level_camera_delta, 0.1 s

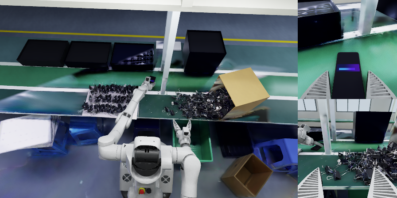R 280 1253 486, 5 38 92, 100 -2 -5, 119. L 34 1404 966, 24 64 73, 95 0 -32, 86. Camera 1422, 1 88 48, 100 -1 0

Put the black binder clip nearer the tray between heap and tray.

L498489494500500500502
